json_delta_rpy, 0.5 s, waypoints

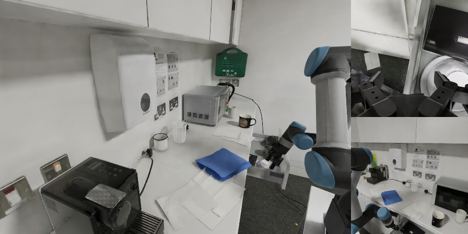R 284 -361 -89, 37 11 -92, 19 -98 -4, 85. Camera 412 699 576, 41 -84 -35, -90 -44 -2

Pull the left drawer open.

{"arm": {"position": {"x": 98.8, "y": 64.3, "z": -8.6}, "rotation": {"roll": 1.9, "pitch": -19.5, "yaw": 13.2}}}
